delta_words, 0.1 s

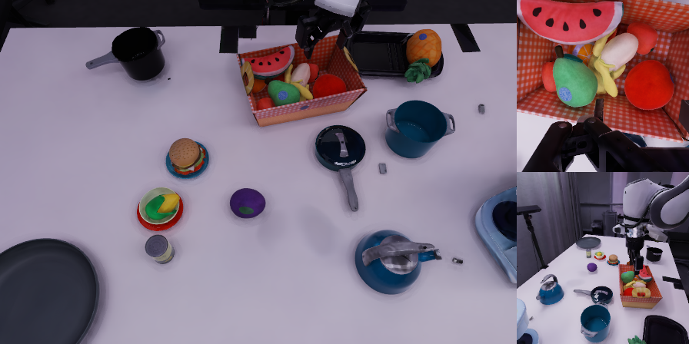R 136 539 558, -6 99 9, 92 2 39, 73. Camera 721, 0 89 45, 100 0 0

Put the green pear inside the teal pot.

R left 51 down 16 near 40 tipaway 3 ccw 5 tipright 3 close 1
